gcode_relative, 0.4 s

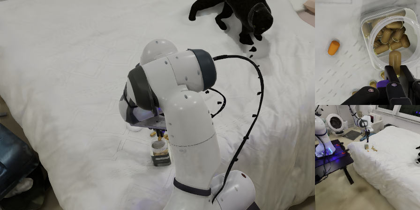R 547 -123 140, 1 -16 -99, 64 76 -12, 9. Camera -607 420 1454, 67 -31 -68, -42 -91 0

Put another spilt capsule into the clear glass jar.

G91 G1 X-7.6 Y7.9 Z-0.1 A-0.1 B-0.1 C-1.0 S0.0
